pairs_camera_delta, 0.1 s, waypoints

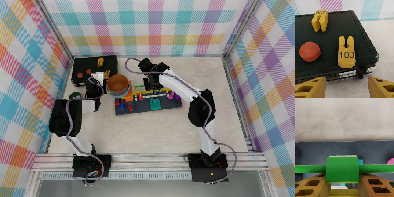R 24 -66 980, -6 18 98, 99 -11 8, 29. L -272 -107 1059, 8 -59 81, 100 7 -5, 48. Camera 960, -1 -50 -87

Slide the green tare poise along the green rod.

R: position x=-1 y=+0 z=-2 rotation rx=-0.1 ry=-0.7 rz=+0.4 grip=+14 | L: position x=+0 y=+0 z=+0 rotation rx=+0.3 ry=+0.0 rz=+0.0 grip=+1
